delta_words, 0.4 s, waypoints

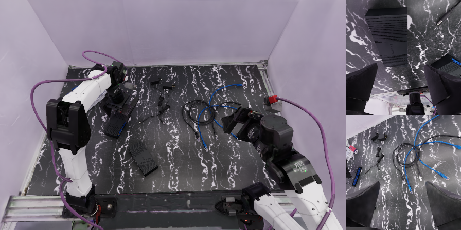R 216 593 348, -13 39 91, 92 40 -4, 86. L -246 762 477, 1 100 2, 92 0 -38, 86. Camera 843, 0 84 53, 100 0 0

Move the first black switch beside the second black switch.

R right 0 L left 14 down 9 away 8 tipnear 2 ccw 4 tipleft 1 close 1
